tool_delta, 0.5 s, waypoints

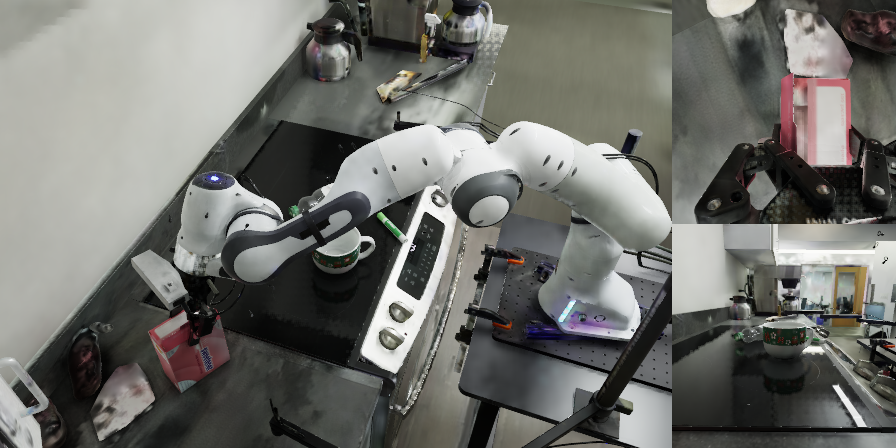R -305 953 671, -28 93 -24, -66 0 75, 66. Camera 1084, 0 70 71, 100 0 0

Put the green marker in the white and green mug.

R500499499501500500519
